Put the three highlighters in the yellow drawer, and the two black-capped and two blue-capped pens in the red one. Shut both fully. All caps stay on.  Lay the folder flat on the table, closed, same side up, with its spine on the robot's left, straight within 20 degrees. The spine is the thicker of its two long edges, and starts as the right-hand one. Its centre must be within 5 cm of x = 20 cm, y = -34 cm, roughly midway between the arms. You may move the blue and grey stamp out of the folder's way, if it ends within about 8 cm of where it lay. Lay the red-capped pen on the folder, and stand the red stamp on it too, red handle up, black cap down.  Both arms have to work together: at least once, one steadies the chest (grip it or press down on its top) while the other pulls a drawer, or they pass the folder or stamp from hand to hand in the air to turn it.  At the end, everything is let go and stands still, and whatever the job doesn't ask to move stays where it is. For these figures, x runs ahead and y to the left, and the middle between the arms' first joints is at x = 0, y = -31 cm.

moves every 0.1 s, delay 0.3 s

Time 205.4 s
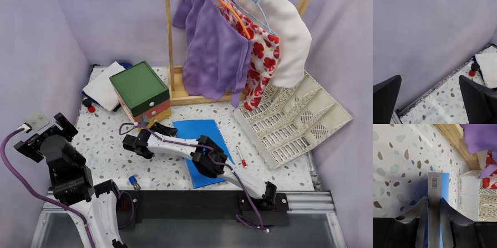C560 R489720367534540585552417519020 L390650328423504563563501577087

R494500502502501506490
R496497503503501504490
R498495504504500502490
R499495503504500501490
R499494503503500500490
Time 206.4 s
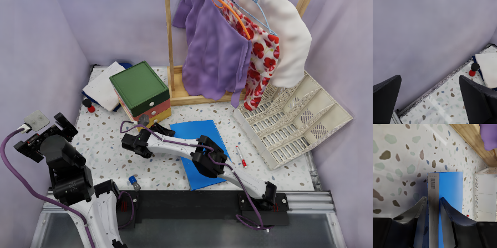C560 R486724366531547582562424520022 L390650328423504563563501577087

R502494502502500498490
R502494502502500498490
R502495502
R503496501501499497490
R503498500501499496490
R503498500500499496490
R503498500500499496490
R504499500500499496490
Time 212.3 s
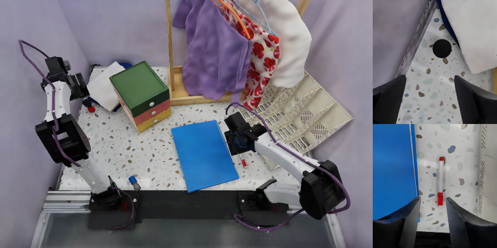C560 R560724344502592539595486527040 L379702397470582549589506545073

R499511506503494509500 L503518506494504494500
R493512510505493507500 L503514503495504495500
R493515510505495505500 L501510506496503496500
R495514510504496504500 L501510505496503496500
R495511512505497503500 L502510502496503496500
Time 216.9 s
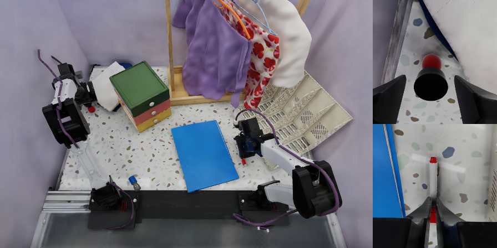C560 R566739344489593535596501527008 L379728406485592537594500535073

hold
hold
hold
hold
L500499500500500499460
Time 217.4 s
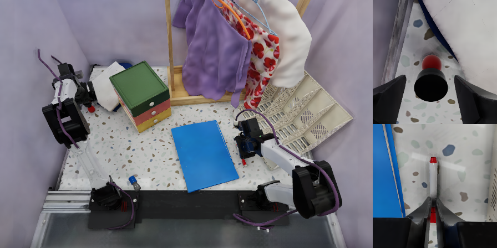C560 R566739344489593534596501527008 L379728406485591538594501535073

L500499500500500499460
L500499500500500500460
L500499500500500500462
L500499500500500500462
L500500500500500500462
R500487500 L501485499
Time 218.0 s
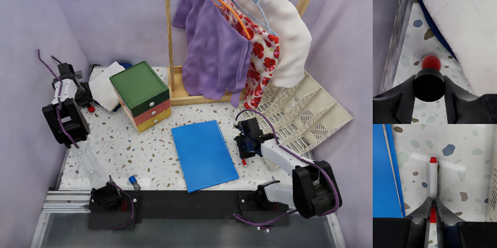C560 R566739344489593534596501527008 L379728406485591538594500535039

R500476498 L502470498500500499490
R486461499500497500492 L514454486501501494490
R473453501500495500492 L526441477503502490490
R463464500498494500492 L536445468504502486490
R463479498496495499492 L541446465506502486490
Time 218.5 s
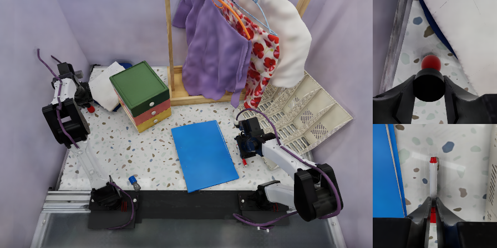C560 R566735343489593535596501527008 L380726406486592537594500535039

R467492498495498498492 L542454464506502485490
R477498498495500497492 L533469472504502487490
R475500503497500498492 L533476473503502487490
R471501507499500499492 L534479472503502487490
R464504509499498499492 L539478465503502486490
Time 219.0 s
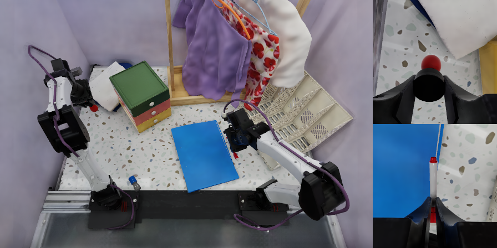C560 R551722345484592535592502538008 L391712396500592540594487532039

R470504509 L533474472504501488490
R473508511501499500492 L533472474505501488490
R475512513 L535475474505501488490
R472516513502499500492 L541479467504502486490
R476514512 L536481472503502488490
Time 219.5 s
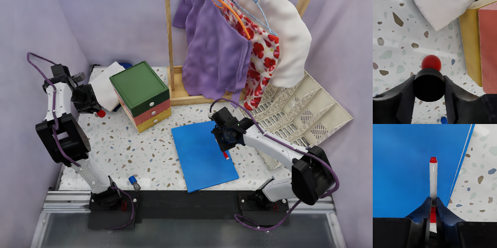C560 R541723346484594530590501543008 L401708386513591540592474529039

R482514513503500501492 L536478474504502487490
R488515513504501502492 L538479474504502487490
R490518513503501501492 L545482469503503485490
R493519509 L540483473503502487490
R496520505 L541480475504503486490
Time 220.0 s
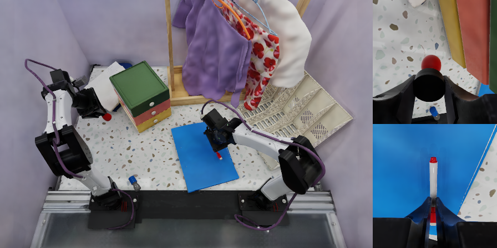C560 R534729348484594529589501545008 L411703377523588542589463527039

R498519503 L542481475504503485490
R500519502 L547482471504503484490
R501518500 L542484475503503486490
R502515499 L543481478504503485490
R502512499 L545481481504503484490
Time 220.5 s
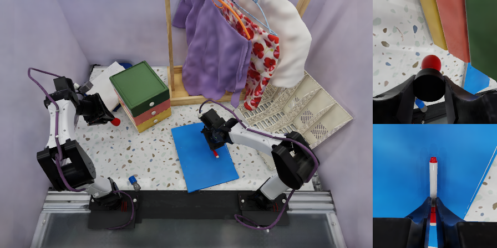C560 R532732351483593532590501545008 L423699368535583544584452524039

R502510499 L550482478503504482490
R503511498 L542483483503503484490
R503510498 L542479487505503484490
R502506498 L543479489505503483490
L550479487506504481490
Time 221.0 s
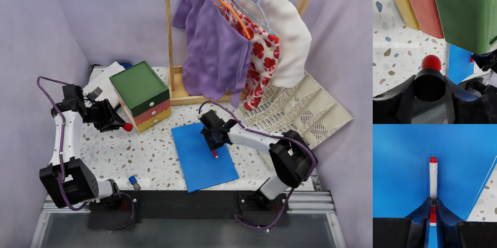C560 R531734351483593532590501544008 L438696360548576543577440521039

L541479489505503483490
L541477491506503482490
L541475492506504481490
L548475489505505479490
L538477491505505483490
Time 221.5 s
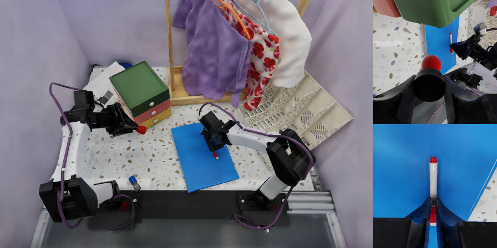C560 R532736351484594532590500544008 L452691355561567544567428516039

L537474492505505482490
L538473493505505480490
L542475489505506479490
L545473486505508477490
L544470487506508475490
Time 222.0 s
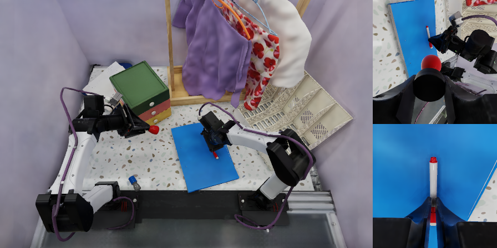C560 R532736351484594532590500544008 L466687352573554542555417512039

L537471491505507478490
L534473491505507478490
L529473492505506479490
L526476491505506480490
L519477492505505484490
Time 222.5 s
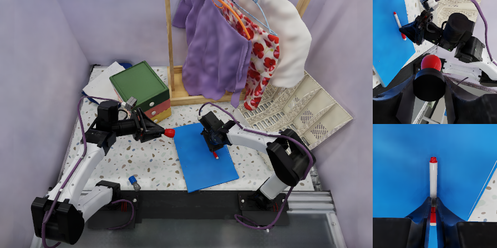C560 R532736351484594532590500544008 L481684346586537536536407509039

L516476493506505486490
L514478493507505487490
L513484491505505489490
L511487492504505490490
L509488493504504491490
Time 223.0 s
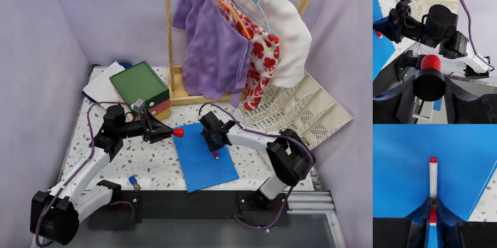C560 R532736351484594532590500544008 L490680344592521532520402507039

L509489494504504492490
L509491492503504492490
L508491493503504492490
L506492495504503494490
L503492496504502495490
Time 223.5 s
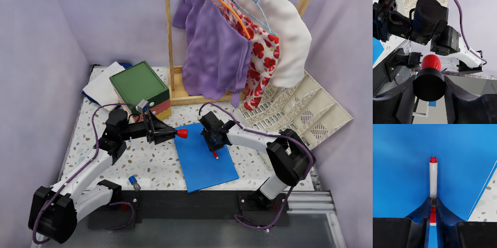C560 R532736351484594532590500544008 L493678343595513529512401506039

L502492496504501497490
L501493496504501497490
L501494496503501498490
L500495497503501498490
L500495498503501499490
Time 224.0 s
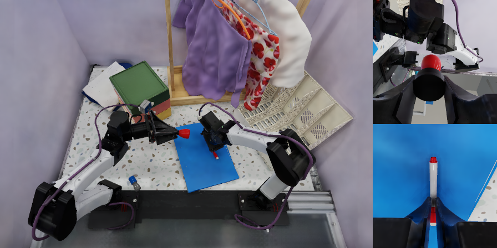C560 R532736351485594531590500544008 L495678342596509527508400506039

L500497498
L500498498
L500499498
hold
hold
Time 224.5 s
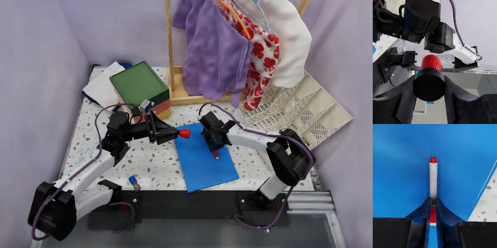C560 R532736351485594531590500544008 L495676342596507527506400504039

hold
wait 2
R499500500500500501522
R499500500500500501522
R499500500500500501520
hold
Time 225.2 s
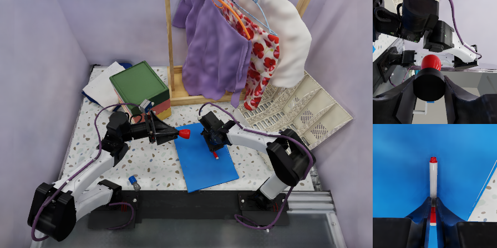C560 R532736351485594531590500544009 L495676341596506526506400503039

hold
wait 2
R501486498
R502472496
R500457494505496506500
R496446494508492511500
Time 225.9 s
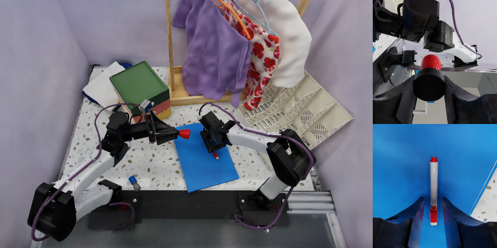C560 R532736351484594531590500544029 L495676341596506526506400503039

R492448494511488516500
R492457492511486517500
R492469491510484516540
R491475491510483515540
R488472495512484516530
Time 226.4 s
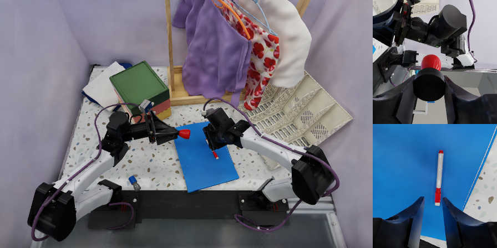C560 R531719349470587540587508549029 L495676341596507526506400503039

R485468497514484518500
R483466497515483519500
R482465497516483520500
R481465496516483520500
R481464496516483520500
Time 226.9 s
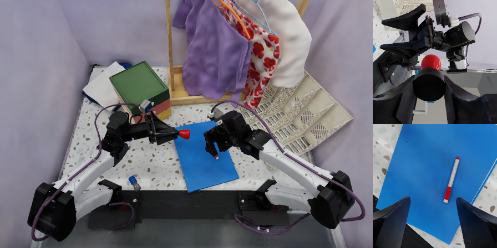C560 R529707344446572544574517565071 L495676341596507526506400503039

R481462495516483520500
R481461495517483520500
R482461494517482520500
R482461493518482520500
R483460493518482520500
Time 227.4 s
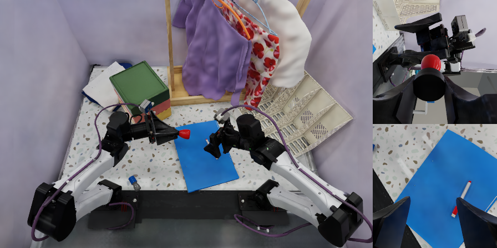C560 R524695341424548543557521579071 L495676341596507526506400503039

R483461492519482520500
R482462493520482519500
R482465493520482519500
R475470497519483518500
R470475501517485516500
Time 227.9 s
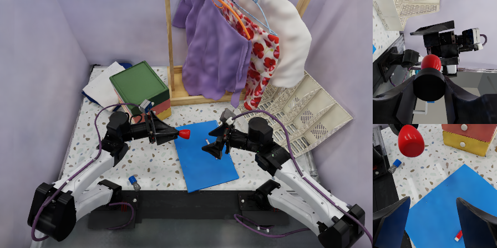C560 R519684338408522533537517591071 L495676341596507526506400503039

R474481503513489512500
R475487504508493508500
R478489503506496506500
R479487503505498505500
R480491507503500503500
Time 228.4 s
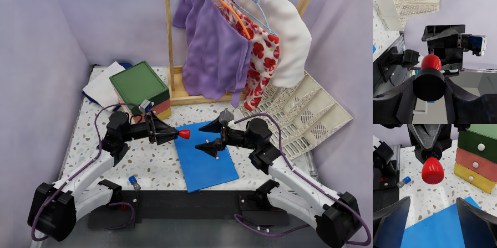C560 R511677337402502519519505598071 L495676341596507526506400503039

R484490511503502502500
R488487512503503503500
R489484512504503503500
R489485511504503503500
R487486511504503503500
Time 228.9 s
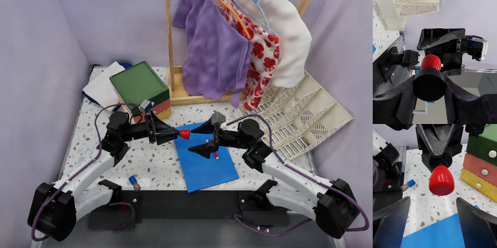C560 R505678335401500513513504599071 L495676341596507526506400503038

R486487511504503503500
R488487512503503503500
R491486511504503503500
R494485511504503503500
R494486509504502503500
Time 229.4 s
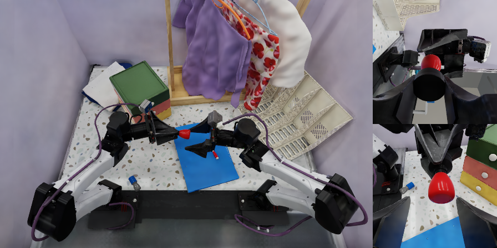C560 R502677336401499514514504599071 L495676341596507526506400503038

R494486509504502503500
R495487509504502503500
R496489508503502502500
R498493505
R499497502
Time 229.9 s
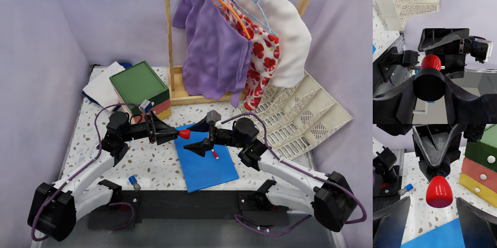C560 R501676337401498515515503599071 L495676341596507526506400503039

hold
R500502500
R500502500
R500502500
hold
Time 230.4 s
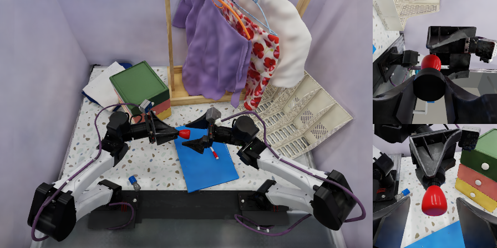C560 R500673339401496516516501599071 L495676341596507526506400503038

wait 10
R498502501
R495502503
R495502503
R496498502501500501460
R498494500502500502460
R499492500502500502460
R499492500502500502466
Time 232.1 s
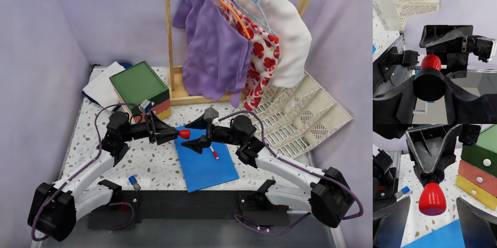C560 R499676339401499516516503599065 L495676341596507526506400503038

R499492500502500502466
R499492500502500502466
R499492500502500502490
R499492500502500502490
R499492500502500502490
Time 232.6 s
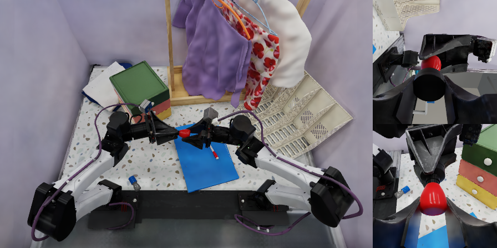C560 R499676339401499516516503599034 L495676341596507526506400503038

R499493500502500502490
R499493500502500502490
R499493500
R499493500
R499493500
R499494500 L500500499499500500528
R499494500 L500500499499500500528
R499494500 L500500499499500500527
R502503501
R503507501
R502507501
R502507500
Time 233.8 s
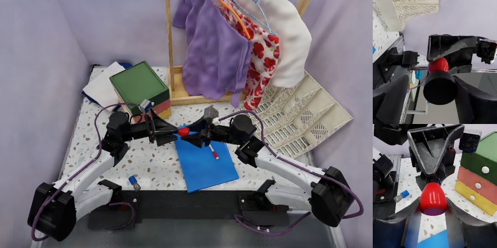C560 R498673339401496515515500599034 L495676341596506526506400502066

R502507500 L485500502
R502507500 L470500505
R501507499 L457499506501495504500
R501507499 L453499506504491508500
R501507499 L465499499505493509500
R501512500496501494490 L473499499507491512500
R501516502495502490490 L477504501506488514500
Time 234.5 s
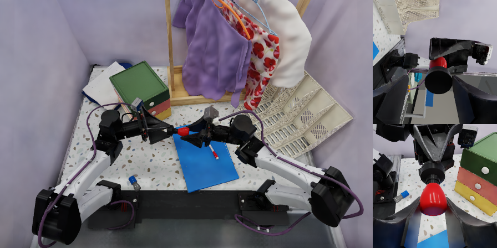C560 R498673339401495515515500599034 L486676344594508532507400505066

R502524503492504483490 L475506503506484517500
R502525505491505478490 L471505507507480519500
R503524507491506475490 L468504508507478521500
R503526505490505473490 L466506508506478522500
R505534504488505471490 L464507507505478523500
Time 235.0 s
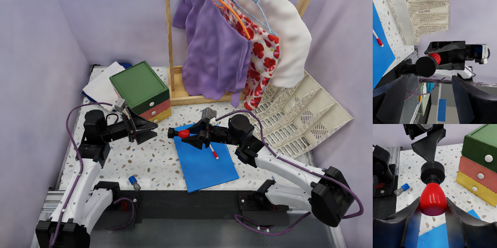C560 R499678340402505517518504598034 L476674344587517546520402498066

R507540502487505469490 L462507507505478523500
R510539500487505468490 L460505505505478524500
R512535498488504469490 L459504504505478524500
R514532498489504469490 L457502503505478524500
R515531497489504469490 L456501502504478524500
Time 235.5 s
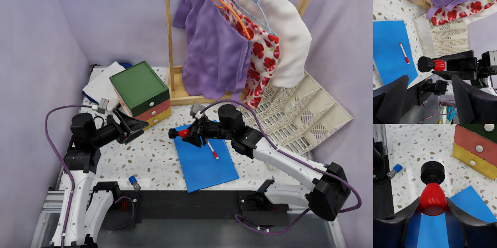C560 R499685343408534522526509596034 L464672345567530568542409498066

R516531496489503469490 L454499501504478525500
R517529495488503469490 L453497500504478525500
R519528495488503470490 L451496499504478525500
R520526494488503470490 L450496498504478525500
R521525493489503470490 L449494496504478525500
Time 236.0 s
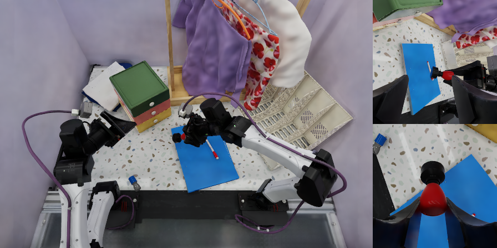C560 R501695345426564521536511593034 L451670344540538584563422505066

R521524492489502469490 L450491495504478526500
R521523491488502469490 L449489494503478526500
R522522491488503469490 L448487493503478526500
R523521490488503469490 L447485492503477526500
R523520489487504469490 L447484491503477526500
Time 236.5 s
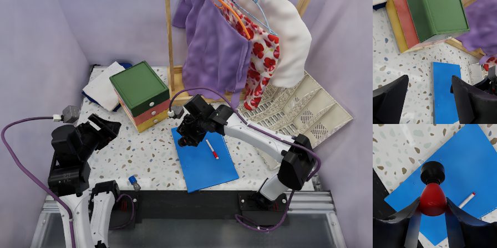C560 R505704346451586515544509589034 L435668342508540591578440520066

R522520487487504469490 L448482490503477526500
R521520487488504470490 L447480489504477526500
R520526486490503475490 L447476488504476526500
R519531486492502481490 L447472488505476527500
R517527487494502487490 L449470488505477527500
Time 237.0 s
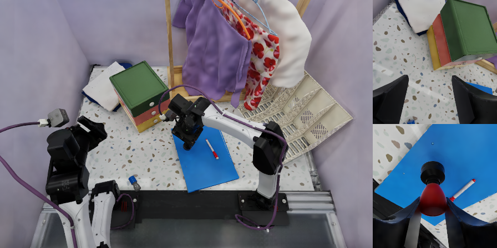C560 R507713347481598506549505587034 L420665339476537590584462538066

R515524488496501490490 L451470488505477526500
R512517489496500492490 L462476491504482520500
R509511491497500493490 L466480493503483518500
R509506491497500494490 L469483494502485516500
R509504490497500494490 L471484493502485515500
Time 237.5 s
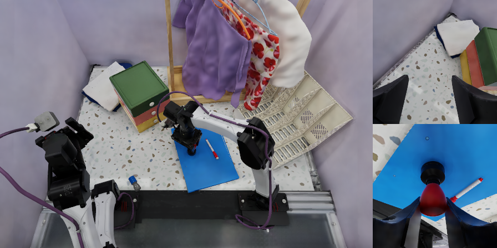C560 R510723346495600501552502585034 L405658334447524581580483558066

R510504489496500493490 L476485494502488512500
R511503489496499493490 L480486495503489511500
R511503489496499493490 L482487496502490510500
R510502491496500494490 L482489496502490509500
R509502492496500495490 L483489496502491509500
